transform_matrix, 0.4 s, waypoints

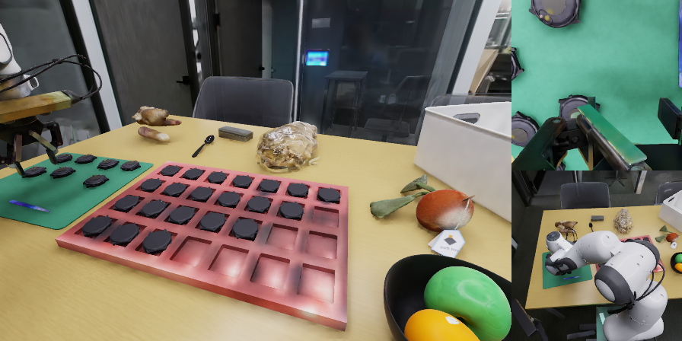R 396 379 59, 3 7 -100, -100 6 -2, 60. Camera 156 -345 330, 78 41 -47, 46 -89 -2
matrix: -0.056 -0.998 0.027 0.396 -0.996 0.058 0.065 0.379 -0.067 -0.023 -0.997 0.059; gripper: 0.060

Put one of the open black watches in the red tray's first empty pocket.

matrix: -0.271 -0.963 -0.002 0.492 -0.963 0.271 -0.003 0.492 0.004 0.001 -1.000 0.043
